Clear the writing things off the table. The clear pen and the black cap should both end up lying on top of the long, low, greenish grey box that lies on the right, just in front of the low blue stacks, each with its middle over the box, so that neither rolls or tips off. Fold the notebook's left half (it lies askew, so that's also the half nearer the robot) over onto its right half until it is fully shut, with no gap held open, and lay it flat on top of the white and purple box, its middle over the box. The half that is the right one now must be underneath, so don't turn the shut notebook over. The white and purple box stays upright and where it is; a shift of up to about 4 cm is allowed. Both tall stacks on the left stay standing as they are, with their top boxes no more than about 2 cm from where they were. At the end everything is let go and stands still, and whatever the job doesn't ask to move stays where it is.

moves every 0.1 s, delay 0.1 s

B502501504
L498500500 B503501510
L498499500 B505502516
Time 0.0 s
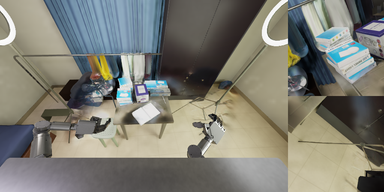C546 R609669337482571568402494481124e604632234 L403672345469547583595507531129e386628256 E500547

L498499501 B506503518
L498500501 B507503521
B507503521
B507503521
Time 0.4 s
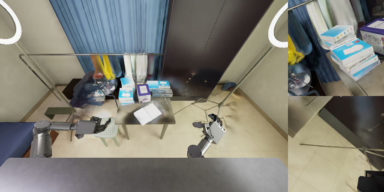C547 R610670341482571568402494480124e606633237 L405673347469547582595507532129e389628259 E500547

B507503521
B507504521
B507504521
B507504522
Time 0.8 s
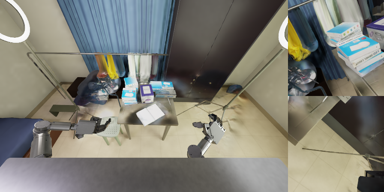C546 R607668338482571568402494481124e602631235 L401671346469547583595507531129e385627257 E500547

B508503522
B508503522
B508503522
B507503521
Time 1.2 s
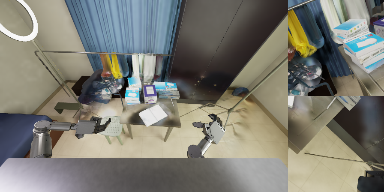C547 R609671340481571568402494480124e606634237 L403674345468547582594507532129e388630257 E500547

B507504521
B507504521
B507504521
B507503521
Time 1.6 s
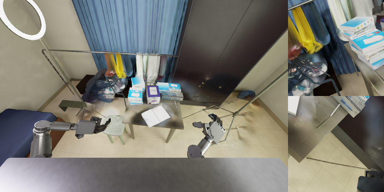C547 R609671340481571568402494480124e606634237 L403674345468547582594507532129e388630256 E500547

B507503522
B508503522
B508503522
B508503522
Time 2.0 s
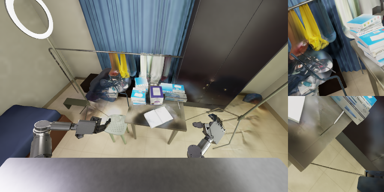C547 R611670342482571568402494480124e607633238 L405672348468547582594507532129e390628259 E500547

B507503521
B507503521
B507503521
B507503521
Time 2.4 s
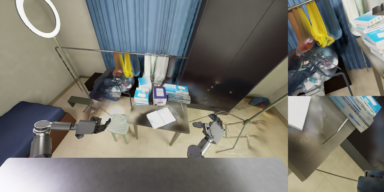C547 R611670342482571568402494480124e607633238 L405672347468547582594507532129e390628259 E500547

B508503521
B508503522
B508503522
B507503522
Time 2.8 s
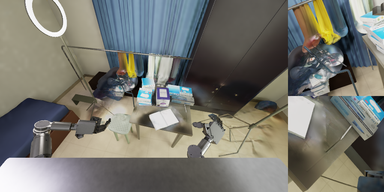C546 R607668341481571568402494479124e604631238 L401670346468547582594507533129e386626257 E500547

B507503521
B507503521
B508503521
B508503522
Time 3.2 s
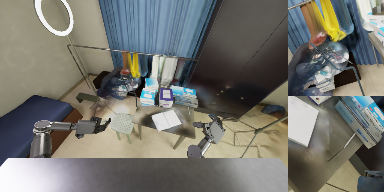C546 R608670339482571568402494480124e604633236 L402673346469547582595507532129e387629257 E500547

B508504522
B507503522
B507503522
B507503521
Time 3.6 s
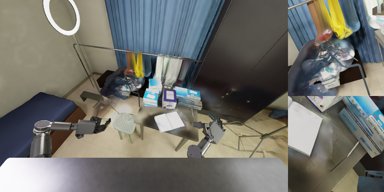C546 R608670339482571568402494480124e604633236 L402673346469547582595507532129e387629257 E500547

B508503521
B508503521
B508503521
B507503521
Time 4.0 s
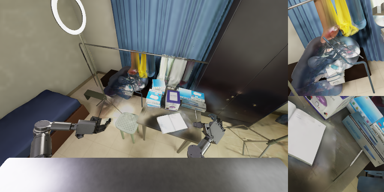C546 R608669343481571568402494479124e605632240 L403671347468547582594507533129e388627258 E500547

B507503522
B507503521
B508503522
B508503522
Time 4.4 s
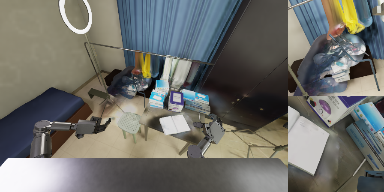C546 R610670339482571568402494481124e605633236 L404672347469547583595507531129e388628258 E500547

B508503521
B507503521
B507503522
B507503522
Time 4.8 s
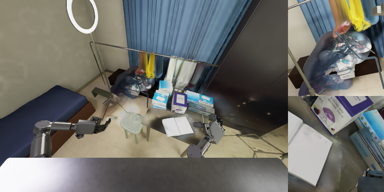C546 R605669341482571568402494481124e600632238 L399672348469547583595507531129e383627260 E500547

B508503521
B508502521
B508502521
B507502521
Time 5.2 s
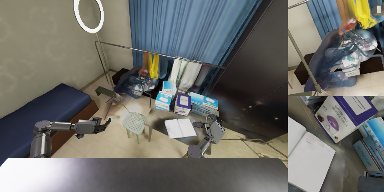C546 R610670341482571568402494480124e606633238 L404672348469547582595507532129e389628259 E500547

B507503522
B507503522
B508503522
B508503522
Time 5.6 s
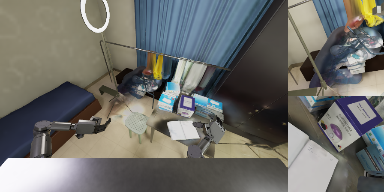C546 R615665342481571568402494480124e611628238 L409668347468547582594507532129e394623258 E500547

B508503521
B507502521
B507502521
B507502521
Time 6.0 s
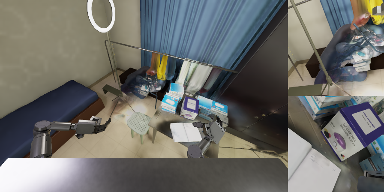C547 R612670342481571568402494479124e609633239 L406672346468547582594507533129e392628257 E500547

B508503522
B508503522
B508503522
B508503521
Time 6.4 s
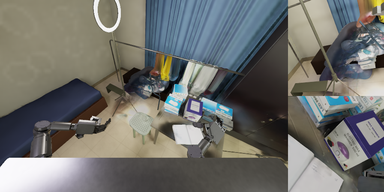C547 R610671339482571568402494481124e605634236 L404673348469547583595507531129e388629259 E500547

B507502521
B507502521
B507502522
B508502522
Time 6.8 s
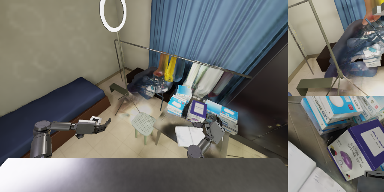C547 R610671339482571568402494481124e605634236 L404673348469547583595507531129e388629259 E500547

B508503522
B506502516
B504501510
B503500505
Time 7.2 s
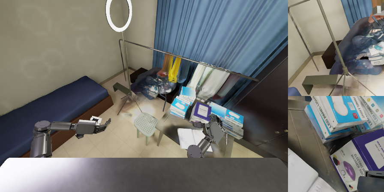C546 R608668342482571568402494480124e604631238 L403671349469547582595507532129e387626260 E500547

hold
hold
hold
hold
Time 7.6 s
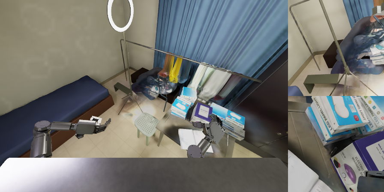C546 R609668342482571568402494481124e604632238 L403671349469547583595507531129e387627260 E500547

R500507500e500507500 L500507500e500507500
R500514500e500514500 L500514500e500514500
R500517500e500517500 L500517500e500518500
R500518500e500518500 L500517500e500518500
R500518500e500518500 L500518500e500518500
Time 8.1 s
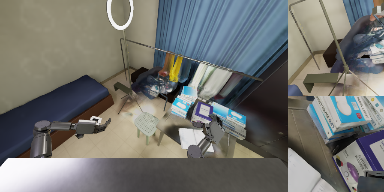C547 R612675333482571569402494481124e607638230 L407678341469547583595507531129e390634253 E500547

R500517500e500517500 L500518500e500517500
R500517500e500517500 L500517500e500517500
R500518500e500517500 L500517500e500518500
R500518500e500518500 L500518500e500518500
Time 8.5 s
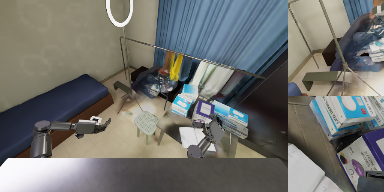C546 R607671338482571568402494480124e602634234 L401674345469547583595507532129e385630256 E500547

R500517500e500518500 L500518500e500518500
R500517500e500517500 L500518500e500517500
R500518500e500517500 L500517500e500517500
R500518500e500518500 L500517500e500518500
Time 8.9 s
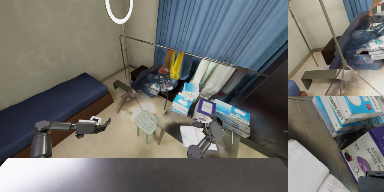C546 R609670339482571569402494481124e604633235 L403673347469547583595507531129e387629258 E500547

R500517500e500518500 L500518500e500518499
R500517500e500517500 L500518500e500517500
R500518500e500517500 L500517500e500517500
R500518500e500518500 L500517500e500518500
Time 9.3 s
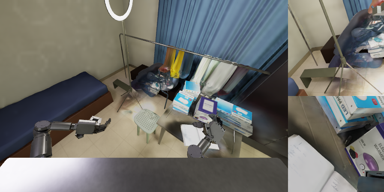C547 R608671335483571569402494482124e601634232 L402674346470547583595507530129e385630258 E500547

R500517500e500518500 L500518500e500518500
R500517500e500517500 L500518500e500517500
R500518500e500517500 L500517500e500517500
R500518500e500518500 L500517500e500518500
